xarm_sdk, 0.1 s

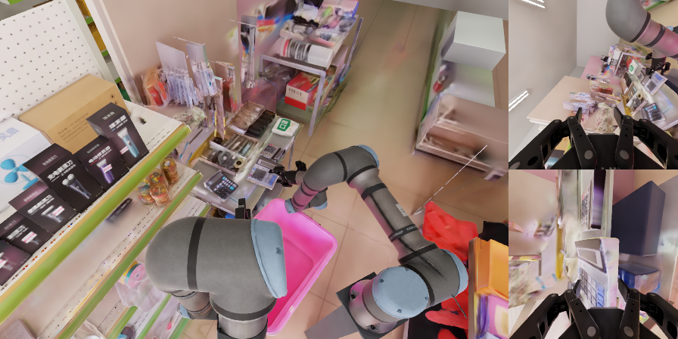R 749 -345 19, 70 53 -48, -36 -31 -88, 77. L 393 -34 481, 92 -39 2, -6 -18 -98, 68. Camera 16 107 1186, 56 -26 -79, -42 -91 0
right.set_servo_cartesian([748.7, -345.4, 18.6, -118.7, -1.5, -52.3])
right.set_gripper_position(746)
left.set_servo_cartesian([393.1, -34.1, 480.6, -89.1, -10.9, -113.0])
left.set_gripper_position(656)

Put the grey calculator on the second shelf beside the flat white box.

right.set_servo_cartesian([760.1, -336.3, 22.7, -118.9, -1.0, -52.3])
right.set_gripper_position(739)
left.set_servo_cartesian([392.9, -34.3, 480.7, -89.0, -10.9, -113.1])
left.set_gripper_position(652)
